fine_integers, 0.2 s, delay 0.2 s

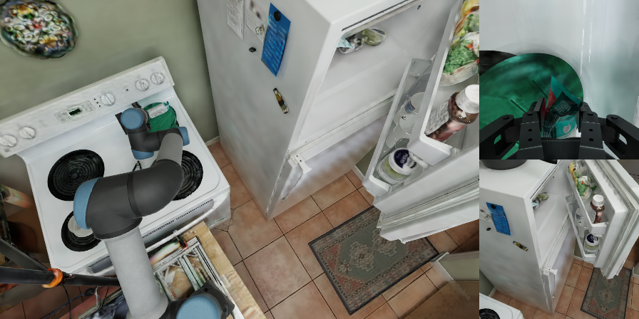R 363 779 68, 29 54 -79, 25 76 60, 33. Camera 158 -15 1074, 31 28 -91, 68 -74 0
36291,77859,6775,4922,27527,9034,3293

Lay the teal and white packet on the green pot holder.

36202,77848,6812,4778,27569,9072,5595
